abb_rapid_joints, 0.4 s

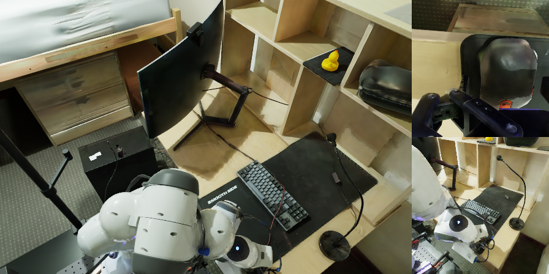R joints -83 28 42 -157 16 194 -66, 359 -257 21, 35 -1 -94, -2 100 -1, 86. Camera 13 -425 1139, 37 54 -75, 82 -57 0
MoveAbsJ [-83.3,27.9,41.6,-156.7,16.0,193.7,-66.1], vmax, fine, tool0;
g_MoveTo 86.0;

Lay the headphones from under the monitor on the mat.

MoveAbsJ [-82.9,27.9,41.3,-156.4,16.2,193.2,-66.0], vmax, fine, tool0;
g_MoveTo 87.6;
